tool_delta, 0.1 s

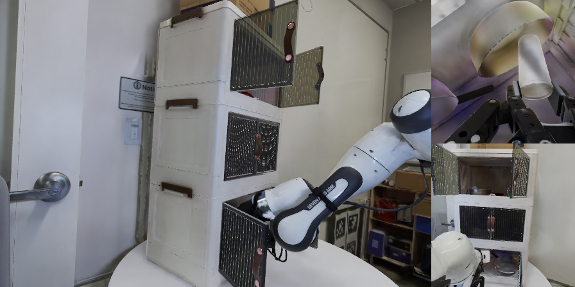R 22 301 812, -76 52 39, -65 -54 -54, 36. Camera 440, 0 2 100, 100 -6 0

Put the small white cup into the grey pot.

R508493522501501485464
